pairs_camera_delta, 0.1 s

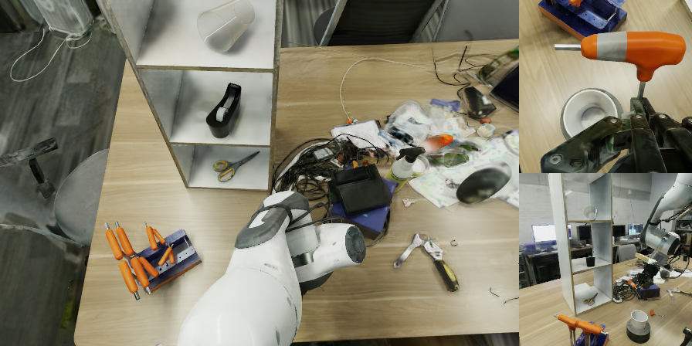R -4 200 926, -54 20 82, 36 -83 43, 4. Camera 1155, 0 -46 -89

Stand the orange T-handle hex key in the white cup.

position x=-48 y=+36 z=-20 rotation rx=+3.3 ry=-8.8 rz=+3.3 grip=-4
